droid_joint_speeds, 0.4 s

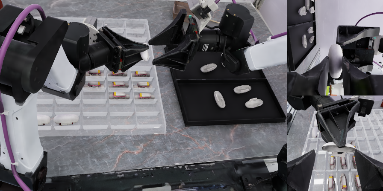R joints 25 100 46 52 -65 -1, 302 7 183, 0 100 0, 100 0 -2, 70. L joints -22 98 30 64 37 -88, 314 39 168, 51 -86 -5, 5 -3 100, 22. Camera -266 190 713, 61 -20 -77, -12 -98 16

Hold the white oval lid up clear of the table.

[0.00, -0.13, 0.08, -0.60, 0.04, -0.36, 0.21, 0.24, -0.09, -0.08, 0.02, -0.13, -0.02, 1.00]
